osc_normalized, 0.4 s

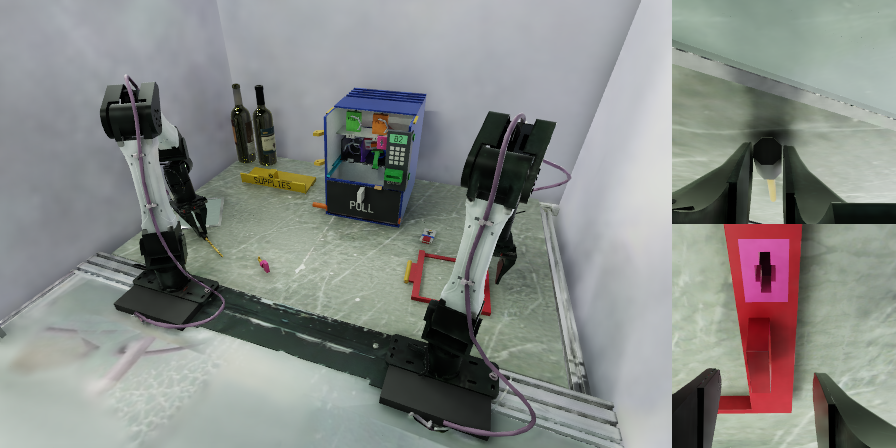R 259 -373 44, 1 -2 -100, 7 -100 2, 41. L 201 393 15, -10 -20 -98, 88 -48 0, 13. Camera -447 -266 627, 77 29 -58, 35 -94 0

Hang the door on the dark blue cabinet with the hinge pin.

[0.003, -0.001, -0.055, 0.000, 0.000, 0.000, 0.05, 0.000, 0.000, 0.000, 0.000, 0.000, 0.000, 1.00]
